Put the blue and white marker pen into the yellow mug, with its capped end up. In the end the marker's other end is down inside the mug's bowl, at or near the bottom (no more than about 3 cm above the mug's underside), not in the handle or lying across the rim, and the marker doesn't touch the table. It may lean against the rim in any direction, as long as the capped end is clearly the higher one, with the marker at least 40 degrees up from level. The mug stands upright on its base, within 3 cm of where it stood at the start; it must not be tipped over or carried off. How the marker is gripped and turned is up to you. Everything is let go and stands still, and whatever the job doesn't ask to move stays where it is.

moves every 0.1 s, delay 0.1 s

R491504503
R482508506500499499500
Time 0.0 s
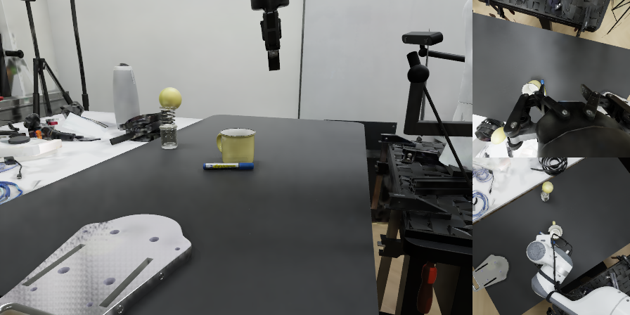C517 R523508429513599505489507401088e625394428

R460520513499498498500
R441531520498496497500
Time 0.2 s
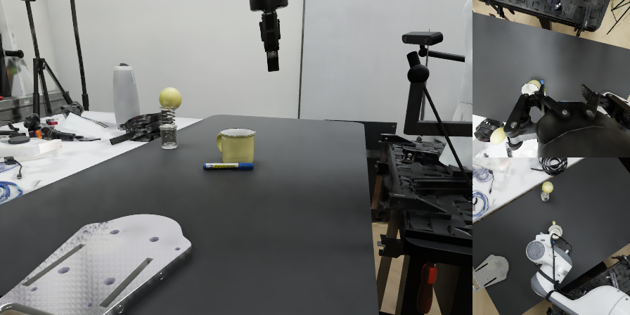C517 R521509429513599505490507401088e622395429

R426546525497495496490
R418557527497494495490
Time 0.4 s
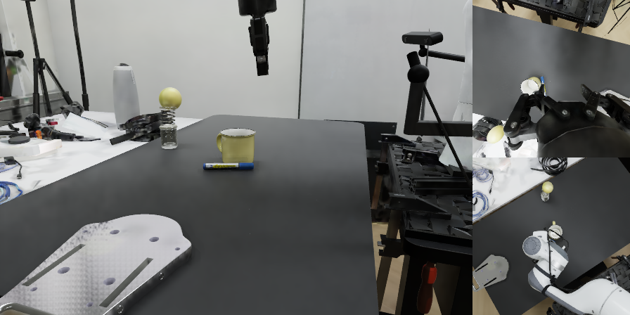C517 R513513432514599505492506401086e613397431

R416566527496494494480
R417570525496493494488
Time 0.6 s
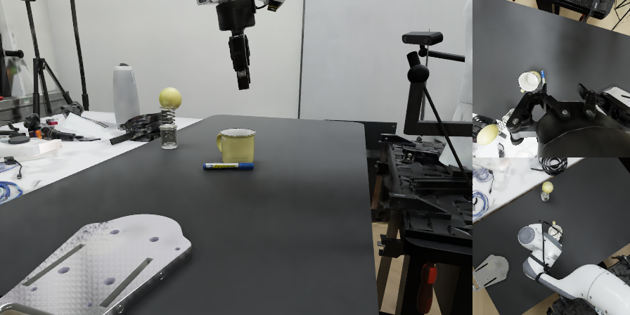C517 R500524436517598503495504400070e596405436

R425572525496493494480
R433573526497493493489
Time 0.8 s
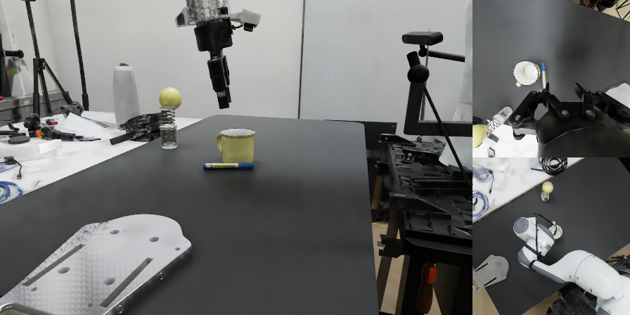C517 R492532438519598502498502400065e587411438

R454560524498494494490
R469548521499496495500
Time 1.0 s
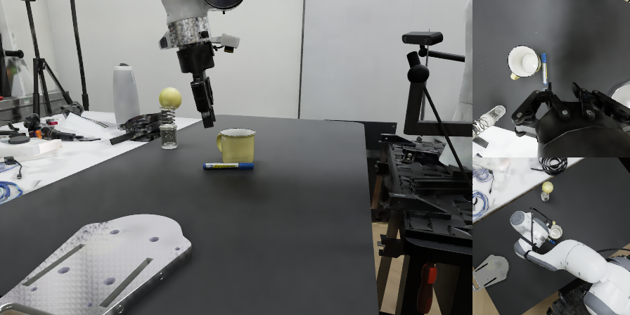C517 R485542442522598501501501400054e578420441

R482527515499497497500
R490509510500498498500
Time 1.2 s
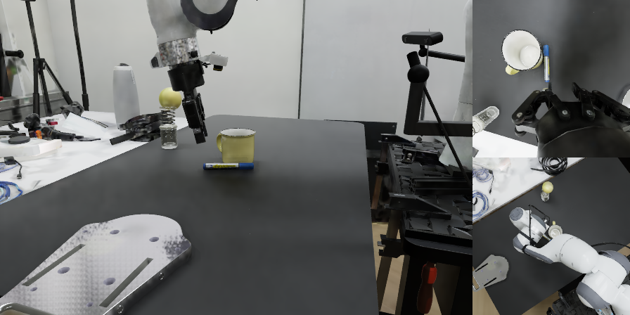C517 R481550444523597500502500400054e572427443

R494498507
R497494505
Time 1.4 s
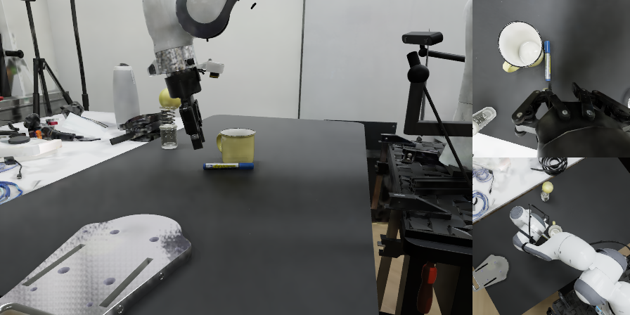C517 R481551444523597500502499400054e571428443

R499495505
R501497504
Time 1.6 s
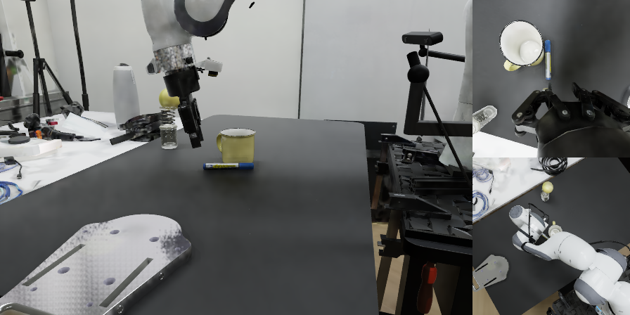C517 R480550444523597500502500400054e571428443

R501498503
R501499502
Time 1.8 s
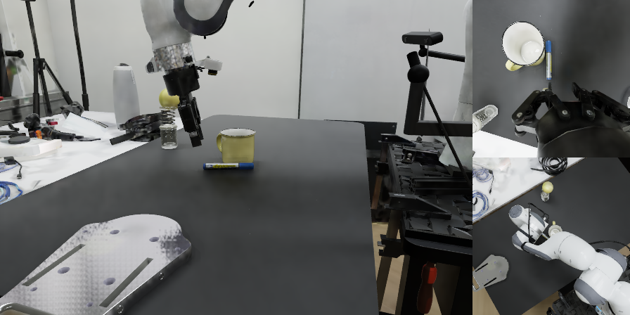C517 R480549445524597501503500400054e571428443

hold
hold
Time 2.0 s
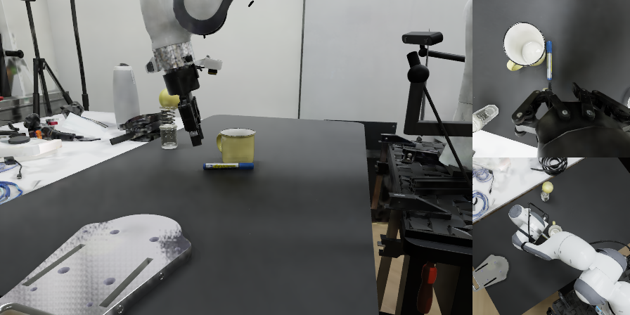C517 R480549445524597501503500400054e571429443

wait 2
R503507509
R507513517
R512525524
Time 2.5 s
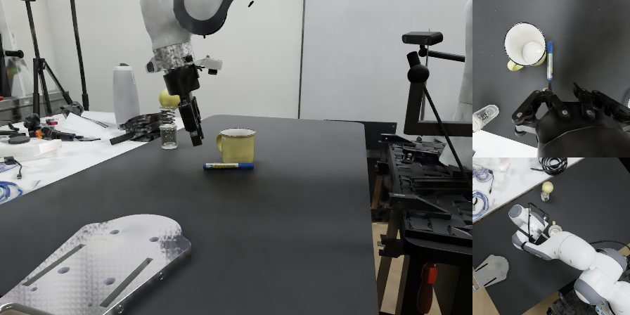C517 R481550448525597501503500400054e571429444

R515536528
R514542521500500501489
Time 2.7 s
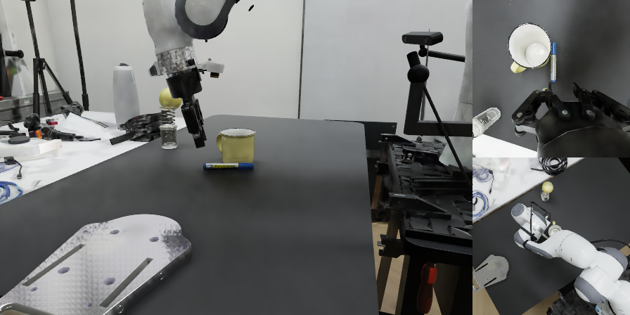C517 R484555452526597501503500400053e571430446

R513543513500499502489
R509534505500499502490
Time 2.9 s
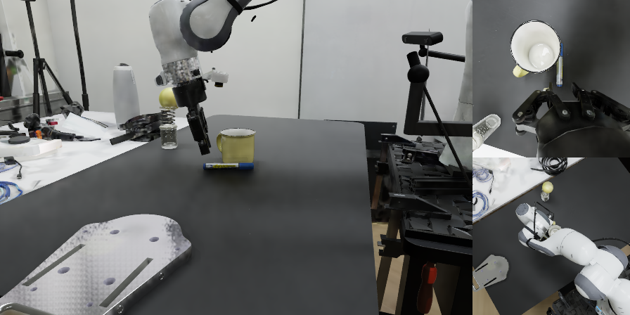C517 R486561454526597501503500400043e570432447

R506525500
R503513499
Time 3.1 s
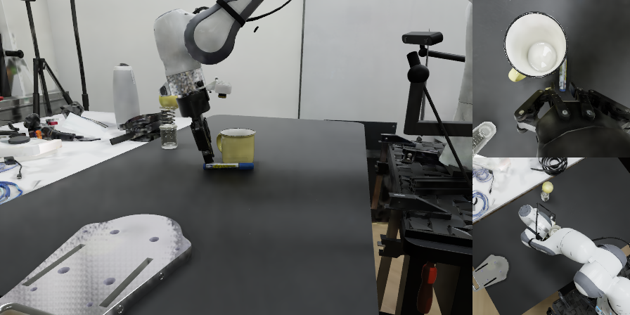C517 R487565454526596501504500400041e569434447

R501505499
R500501500
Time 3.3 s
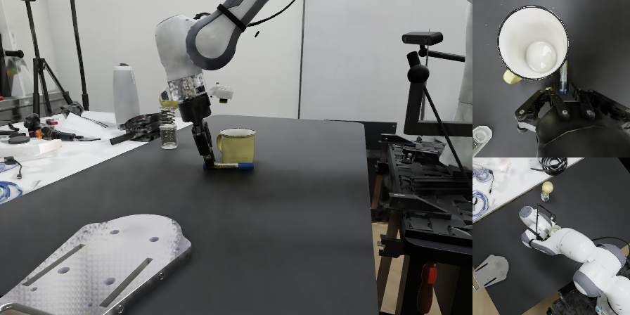C517 R487566454526597501504500400041e569434448

hold
hold
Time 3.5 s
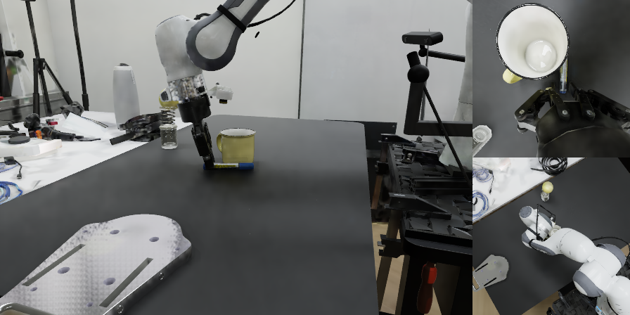C517 R486566454525597501504500400041e569434448

R502499500
R503498500
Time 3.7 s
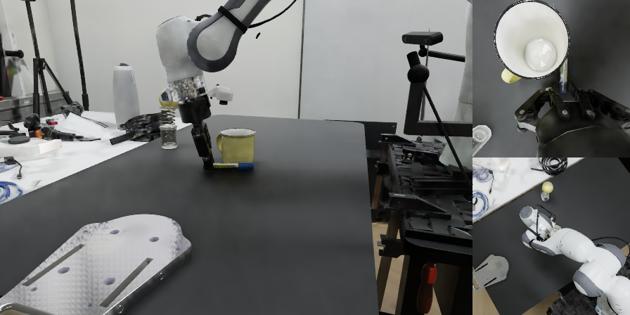C517 R486567454524597501504500400041e569434448

R502497500
R502496500
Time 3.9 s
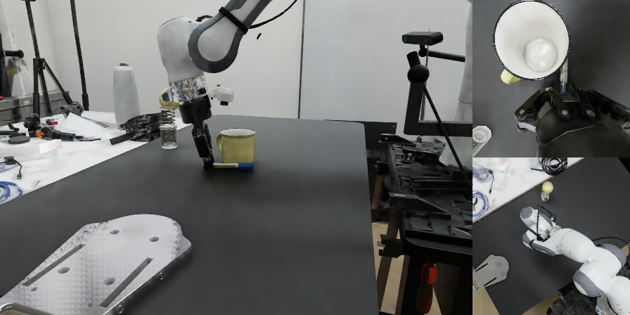C517 R486567454524597501504500400041e569434448

R501497500
hold
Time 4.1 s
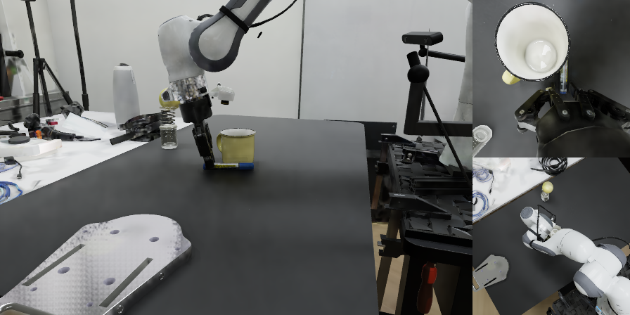C517 R487566454524597501504500400041e569433447

hold
hold
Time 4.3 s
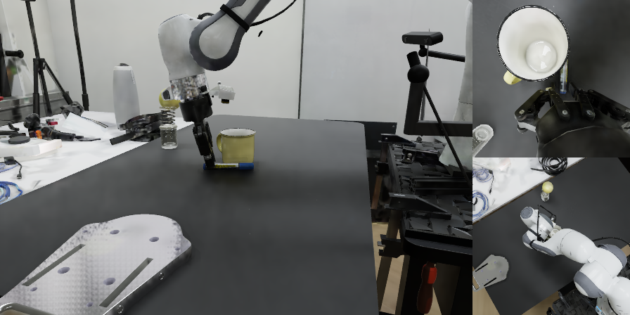C517 R487566454524597501504500400041e569433447

hold
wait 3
R499503499500501500485
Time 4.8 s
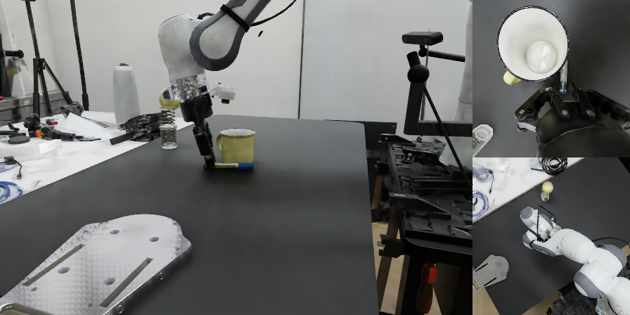C517 R487566454524597501504500400040e569433447

R499505499500501500485
R499505499500501500462
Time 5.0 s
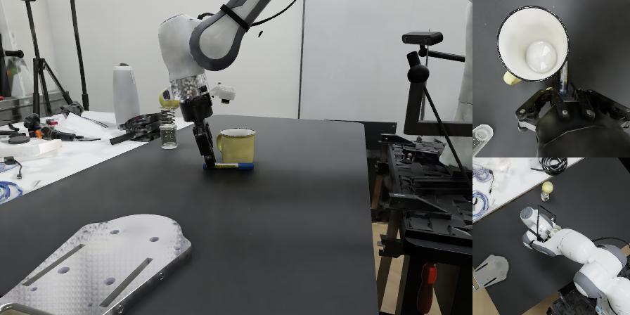C517 R487566454524597501504500400027e569433447

R499505499500501500472
R498505499500501500473
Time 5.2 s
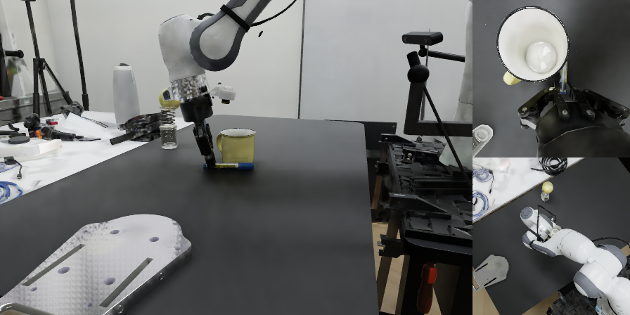C517 R487566454524597501504500400018e569433447

R498505499500501500482
R498505499500501500483
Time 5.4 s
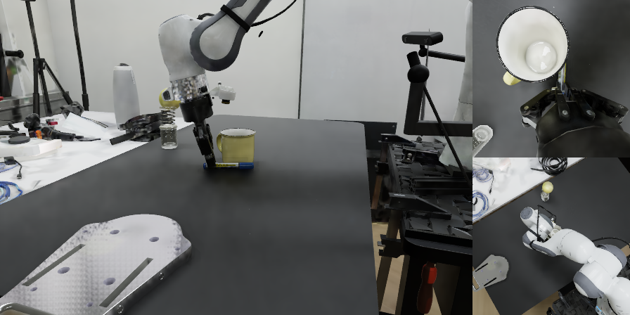C517 R487566454524597502504500400017e569433447

R498504499500501500483
R498504499500501500483
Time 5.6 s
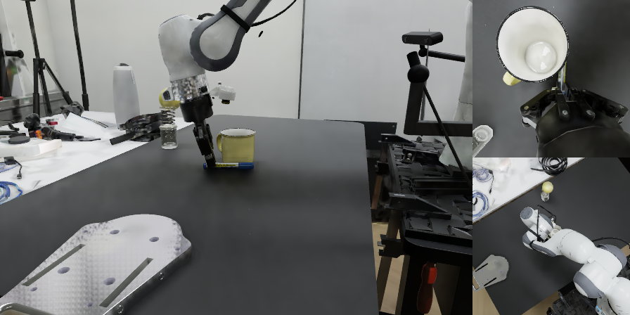C517 R487566454524597502504501400017e569433447

R498504499
R498504499
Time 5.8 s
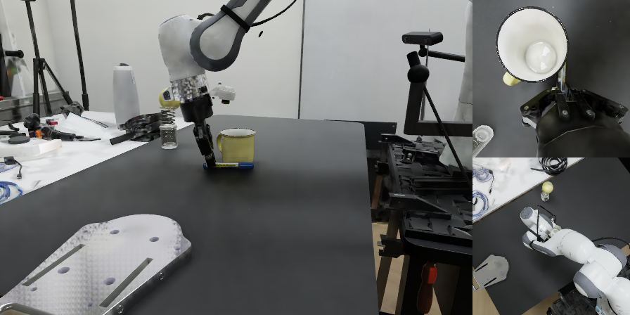C517 R487566454524597502503501400017e569433447

R498504499
R498504499
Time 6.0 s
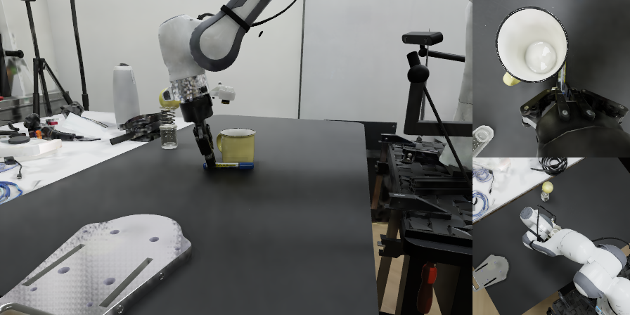C517 R487566454524597502503501400017e569433447

R498504499
R498504499
R498501492
R498497485
R499496469
R501495454
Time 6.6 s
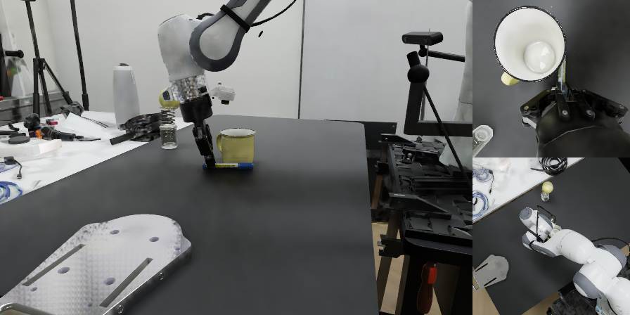C517 R486566450524597502503501400017e569433445

R502498449
R504501450
